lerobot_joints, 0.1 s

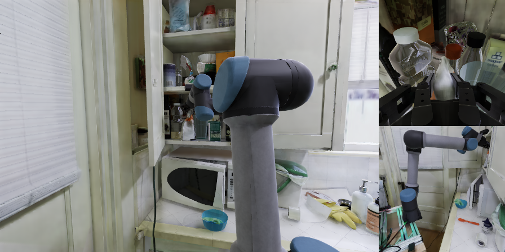R joints -201 -79 86 -159 -88 -2, 739 -131 519, 84 -28 -47, -31 -95 1, 26. Camera -155 427 539, 84 -53 -10, -53 -85 0
{"j1.pos": -201.3, "j2.pos": -79.0, "j3.pos": 85.5, "j4.pos": -158.8, "j5.pos": -87.5, "j6.pos": -1.5, "grip.pos": 31}

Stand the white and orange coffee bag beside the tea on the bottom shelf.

{"j1.pos": -201.3, "j2.pos": -79.0, "j3.pos": 85.5, "j4.pos": -158.8, "j5.pos": -87.5, "j6.pos": -1.5, "grip.pos": 5}
